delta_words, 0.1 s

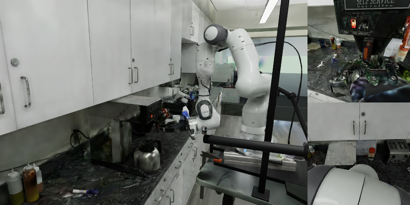R 44 413 1160, -97 17 17, 17 -1 99, 50. Camera 699, 0 22 98, 100 0 0

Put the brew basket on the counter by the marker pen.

R left 29 down 4 away 5 tipnear 1 close 1
